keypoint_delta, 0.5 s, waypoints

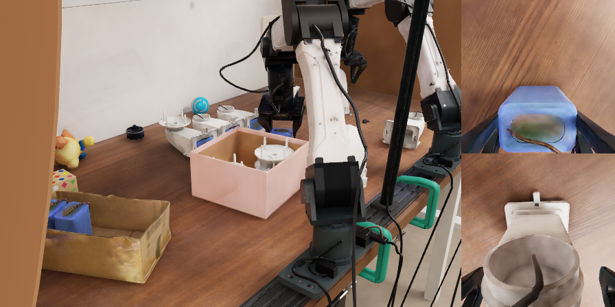R 332 374 1420, -4 99 12, 95 0 32, 92. L 124 415 1087, 9 95 31, 96 0 -26, 57. Camera 480, 0 40 92, 100 1 0

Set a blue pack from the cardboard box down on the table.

R497484498492499508500499512 L500501500459501512539500490
